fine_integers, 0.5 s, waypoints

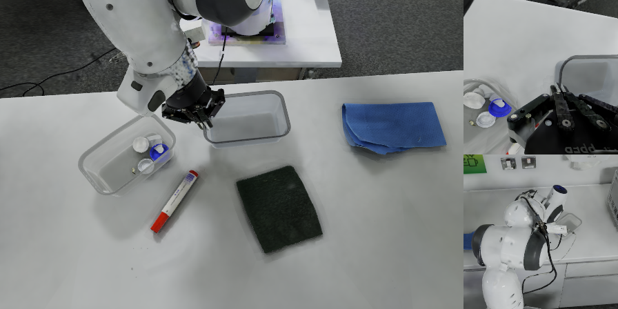R 513 -112 40, -3 24 -97, -11 96 24, 3. Camera 845 -60 552, -46 0 -89, 0 100 0
51305,-11195,4044,1831,-30919,-3831,313

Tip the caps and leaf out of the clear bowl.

51253,-11159,4196,1890,-30949,-3676,3445
